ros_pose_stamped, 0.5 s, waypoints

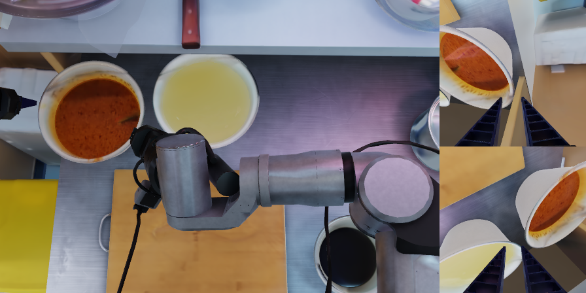R 436 126 159, 42 30 -86, 23 88 42, 25. L 498 390 161, 25 -31 -92, 23 94 -26, 31. Camera 195 -4 973, 26 1 -97, 2 -100 0
right_pose: {position: {x: 0.4356, y: 0.1259, z: 0.1586}, orientation: {x: 0.158, y: 0.950, z: 0.191, w: 0.189}}
right_gripper: {position: 0.0251}
left_pose: {position: {x: 0.4978, y: 0.3905, z: 0.1610}, orientation: {x: 0.096, y: 0.974, z: -0.145, w: 0.144}}
left_gripper: {position: 0.0314}

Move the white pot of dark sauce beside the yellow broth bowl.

right_pose: {position: {x: 0.3648, y: -0.0019, z: 0.1694}, orientation: {x: 0.133, y: 0.963, z: 0.210, w: 0.107}}
right_gripper: {position: 0.0368}
left_pose: {position: {x: 0.4522, y: 0.3927, z: 0.1804}, orientation: {x: 0.099, y: 0.974, z: -0.146, w: 0.144}}
left_gripper: {position: 0.0323}
